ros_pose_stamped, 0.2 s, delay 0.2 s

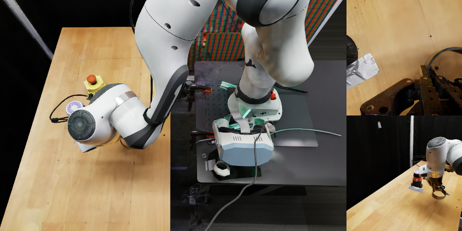R 485 188 94, 1 -32 -95, -97 24 -9, 4. Camera 266 491 865, 3 -45 -89, -100 -6 0
pose: {position: {x: 0.4849, y: 0.1884, z: 0.0940}, orientation: {x: 0.601, y: -0.783, z: 0.131, w: 0.096}}
gripper: {position: 0.0043}

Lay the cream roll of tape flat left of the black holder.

pose: {position: {x: 0.5479, y: 0.2172, z: 0.0867}, orientation: {x: 0.697, y: -0.697, z: 0.151, w: 0.067}}
gripper: {position: 0.0004}
